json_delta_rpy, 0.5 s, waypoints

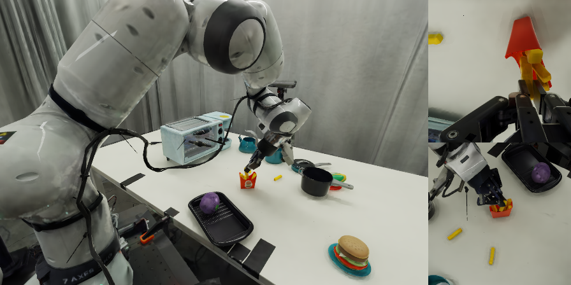R 596 115 93, -26 46 -85, -82 -56 -5, 12. Camera 25 -382 513, 57 73 -37, 78 -62 -1

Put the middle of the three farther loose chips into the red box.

{"arm": {"position": {"x": 4.7, "y": -4.8, "z": -9.0}, "rotation": {"roll": -1.7, "pitch": -1.3, "yaw": 0.4}, "grip": 0.43}}
